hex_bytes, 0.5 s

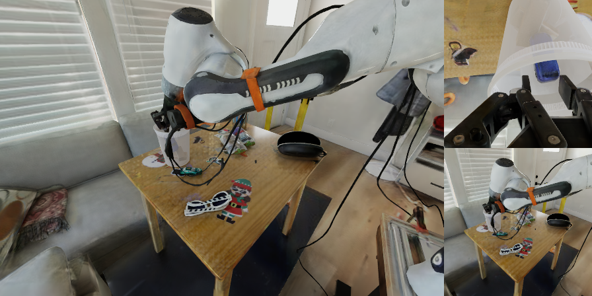R -163 254 532, -32 85 42, -80 0 -61, 38. Camera 376, 0 52 85, 100 -1 0

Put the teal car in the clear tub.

6E67F15EB7A580E97E909
